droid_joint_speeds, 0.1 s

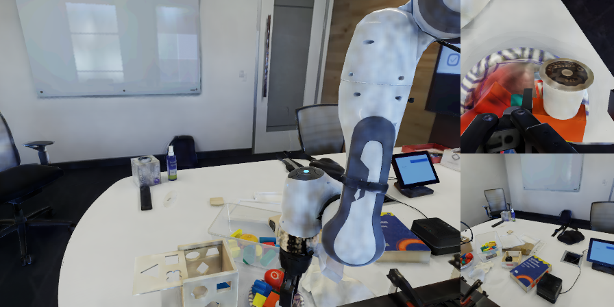R joints 44 35 0 -144 -13 179 9, 285 313 96, -1 0 -100, -74 67 0, 66. Camera -152 610 667, 89 -28 -35, -29 -96 2

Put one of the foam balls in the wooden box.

[0.04, 0.18, -0.03, 0.08, 0.01, 0.10, 0.00, 0.26]
